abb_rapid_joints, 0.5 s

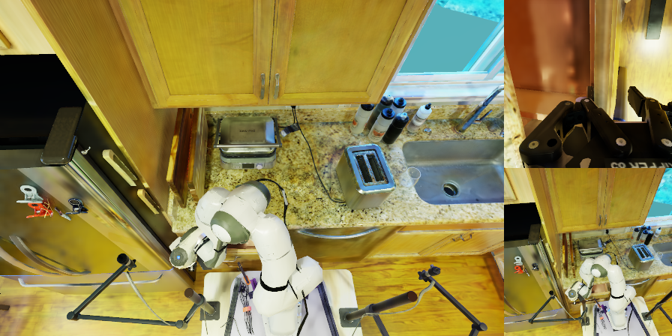R joints 30 31 28 -139 -86 152 47, 385 -215 -70, -2 -27 -96, 3 96 -27, 44. Camera 126 175 1414, -1 -51 -86, -100 3 0
MoveAbsJ [29.8,31.4,27.6,-139.2,-86.0,152.1,46.7], vmax, fine, tool0;
g_MoveTo 44.2;

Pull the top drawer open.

MoveAbsJ [26.2,30.8,32.9,-143.7,-75.1,158.0,37.5], vmax, fine, tool0;
g_MoveTo 43.9;
